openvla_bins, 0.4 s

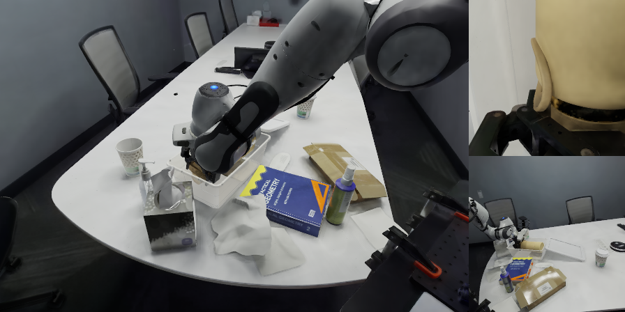R -116 63 879, -20 62 76, 75 60 -29, 81. Camera 606, 2 -82 -57

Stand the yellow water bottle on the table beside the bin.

128 128 128 128 128 128 118
